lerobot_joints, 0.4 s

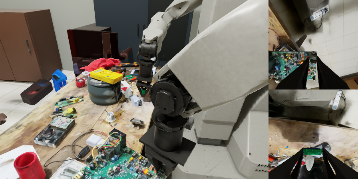R joints -50 -25 90 106 44 4 84, 370 73 42, 6 0 -100, 3 100 0, 53. L joints -1 104 -47 -118 -13 -1 41, 286 507 88, 0 1 -100, -87 50 1, 22. Camera 323 773 451, 11 -86 -49, -99 -13 0
{"right_j1.pos": -50.0, "right_j2.pos": -24.8, "right_j3.pos": 90.2, "right_j4.pos": 106.1, "right_j5.pos": 44.5, "right_j6.pos": 4.4, "right_j7.pos": 84.0, "right_grip.pos": 59, "left_j1.pos": -1.3, "left_j2.pos": 104.1, "left_j3.pos": -46.7, "left_j4.pos": -118.0, "left_j5.pos": -13.4, "left_j6.pos": -1.2, "left_j7.pos": 41.3, "left_grip.pos": 24}

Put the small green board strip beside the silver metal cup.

{"right_j1.pos": -51.4, "right_j2.pos": -9.4, "right_j3.pos": 87.3, "right_j4.pos": 90.5, "right_j5.pos": 42.6, "right_j6.pos": -1.0, "right_j7.pos": 85.9, "right_grip.pos": 53, "left_j1.pos": -1.3, "left_j2.pos": 104.1, "left_j3.pos": -46.7, "left_j4.pos": -118.0, "left_j5.pos": -13.4, "left_j6.pos": -1.2, "left_j7.pos": 41.3, "left_grip.pos": 0}
